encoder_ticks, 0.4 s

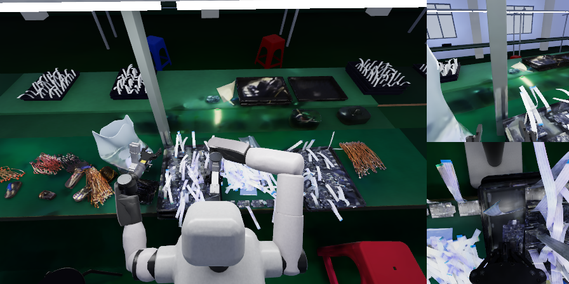R joints 121 8 -129 -82 35 -31 66, 382 -1 118, -13 3 -99, 10 99 2, 5. L joints -11 25 -16 -107 -15 44 -29, 572 330 200, 94 -24 -24, -26 -97 -3, 70. Camera -99 20 1077, 63 -2 -78, -3 -100 0
3424,2142,576,1114,2446,1690,2797,5,1926,2332,1871,826,1877,2554,1716,70

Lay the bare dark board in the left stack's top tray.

3394,2135,564,1116,2413,1690,2765,0,1926,2332,1871,826,1877,2554,1716,70
